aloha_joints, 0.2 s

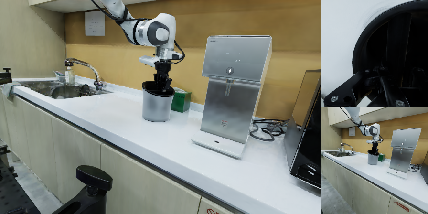R joints -5 32 -1 -87 6 126 15, 730 -54 138, 12 5 -99, 39 91 9, 28. Camera 64 -502 290, 80 53 -27, 57 -81 10
[-0.081, 0.561, -0.013, -1.518, 0.102, 2.200, 0.254, 0.31]

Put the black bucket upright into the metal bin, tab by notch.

[-0.081, 0.559, -0.014, -1.522, 0.102, 2.201, 0.254, 0.58]
